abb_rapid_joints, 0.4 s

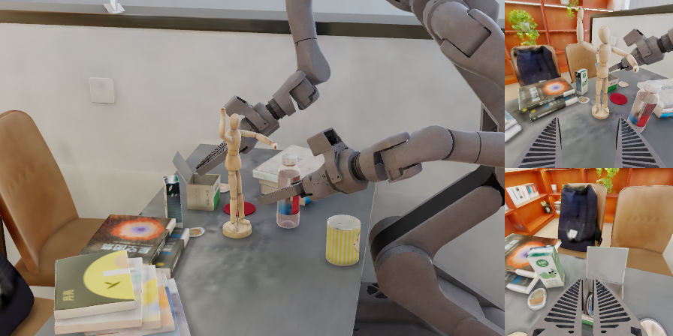R joints 59 0 -152 -120 151 54 -41, 586 16 116, 77 14 -63, 13 -99 -5, 17. L joints 103 34 -49 -131 -32 26 -54, 373 315 185, 66 -56 -50, -64 -77 1, 99. Camera 363 1788 845, 5 -92 -38, -100 -5 0
T_ROB_R: MoveAbsJ [59.3,-0.1,-151.7,-119.7,151.2,53.7,-41.1], vmax, fine, tool0;
T_ROB_R: g_MoveTo 17.3;
T_ROB_L: MoveAbsJ [103.2,33.6,-49.1,-131.1,-32.3,26.4,-53.6], vmax, fine, tool0;
T_ROB_L: g_MoveTo 99.3;

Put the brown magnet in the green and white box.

T_ROB_R: MoveAbsJ [61.6,-2.7,-157.7,-118.7,142.5,47.7,-26.5], vmax, fine, tool0;
T_ROB_R: g_MoveTo 20.4;
T_ROB_L: g_MoveTo 99.9;
